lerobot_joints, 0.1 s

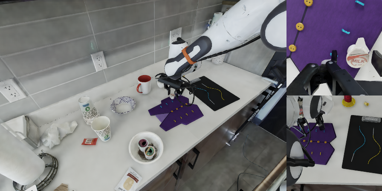R joints 6 40 -5 -100 4 140 66, 665 12 32, -1 0 -100, 92 38 -1, 56. Camera 159 500 631, 67 -35 -65, -51 -86 -6
{"j1.pos": 5.8, "j2.pos": 39.8, "j3.pos": -5.4, "j4.pos": -99.5, "j5.pos": 3.9, "j6.pos": 139.7, "j7.pos": 65.8, "grip.pos": 63}

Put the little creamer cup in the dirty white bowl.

{"j1.pos": 5.7, "j2.pos": 40.9, "j3.pos": -5.3, "j4.pos": -98.6, "j5.pos": 3.9, "j6.pos": 140.1, "j7.pos": 65.7, "grip.pos": 63}
